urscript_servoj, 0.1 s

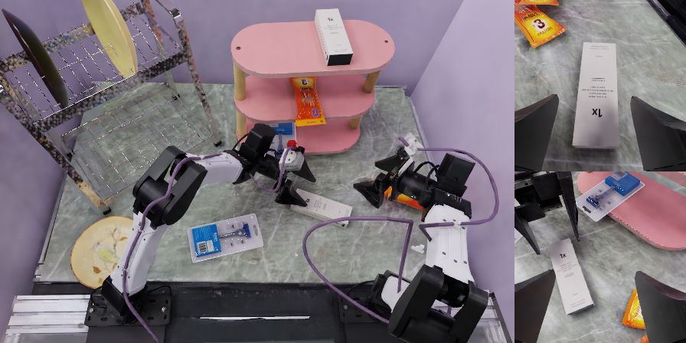R joints -28 61 38 -21 -67 -41, 281 -283 191, 67 69 -27, 71 -70 -2, 87. L joints -41 131 83 17 68 28, 295 -145 85, -36 -91 -18, -93 37 2, 79. Camera -176 11 958, 52 -2 -85, -2 -100 1
servoj([-0.4807, 1.0692, 0.6630, -0.3682, -1.1747, -0.7083]) # right
rq_move(1) # right
servoj([-0.7083, 2.2899, 1.4502, 0.2925, 1.1941, 0.4931]) # left
rq_move(24) # left

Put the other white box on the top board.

servoj([-0.4779, 1.0694, 0.6637, -0.3637, -1.1669, -0.7042]) # right
rq_move(0) # right
servoj([-0.7132, 2.3406, 1.4154, 0.3981, 1.1837, 0.4799]) # left
rq_move(21) # left
